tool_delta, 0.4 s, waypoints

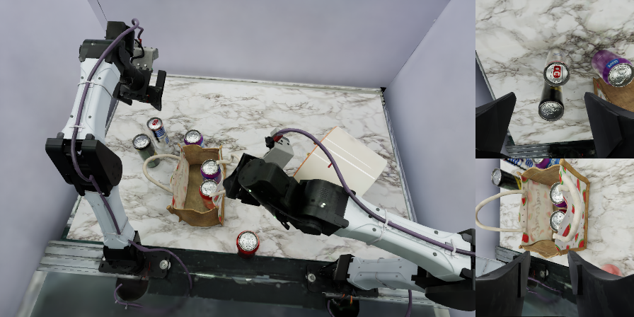R 8 588 256, -40 60 70, 84 54 2, 50. L -274 630 540, 9 91 41, 98 0 -21, 90. Camera 855, 1 88 48, 100 -2 0

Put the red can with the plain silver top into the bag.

R456522490522484452515 L500500500500500500501
